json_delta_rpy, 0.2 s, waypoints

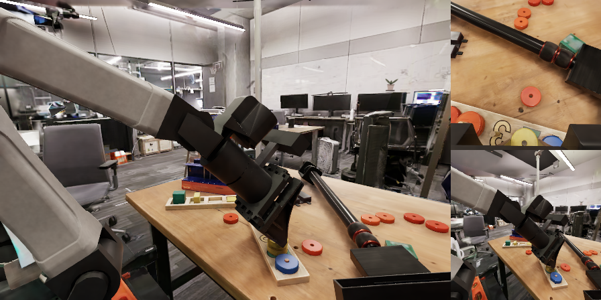R 278 -95 44, 67 -23 -70, -31 -95 1, 32. Camera -11 -314 276, 63 75 -21, 76 -64 -3

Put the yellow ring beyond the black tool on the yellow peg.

{"arm": {"position": {"x": -1.2, "y": 0.2, "z": 0.8}, "rotation": {"roll": 0.0, "pitch": 0.4, "yaw": 0.0}, "grip": 0.00}}
